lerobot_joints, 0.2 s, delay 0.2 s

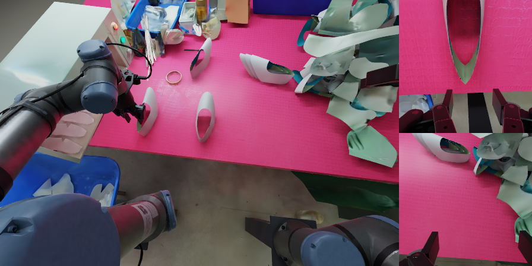R joints -71 -54 -112 -78 82 14, 372 -358 426, 46 1 -89, 4 -100 1, 87. L joints -68 -85 -124 -69 94 24, 382 333 141, -15 1 -99, -6 -100 0, 48. Camera 88 0 764, 38 9 -92, 10 -99 -6
{"right_j1.pos": -71.4, "right_j2.pos": -54.2, "right_j3.pos": -112.0, "right_j4.pos": -77.6, "right_j5.pos": 82.4, "right_j6.pos": 13.7, "right_grip.pos": 99, "left_j1.pos": -68.2, "left_j2.pos": -84.6, "left_j3.pos": -124.0, "left_j4.pos": -69.3, "left_j5.pos": 93.6, "left_j6.pos": 24.2, "left_grip.pos": 55}

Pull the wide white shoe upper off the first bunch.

{"right_j1.pos": -71.4, "right_j2.pos": -54.2, "right_j3.pos": -112.0, "right_j4.pos": -77.6, "right_j5.pos": 82.4, "right_j6.pos": 13.7, "right_grip.pos": 99, "left_j1.pos": -78.1, "left_j2.pos": -93.2, "left_j3.pos": -110.3, "left_j4.pos": -68.3, "left_j5.pos": 90.5, "left_j6.pos": 20.1, "left_grip.pos": 56}
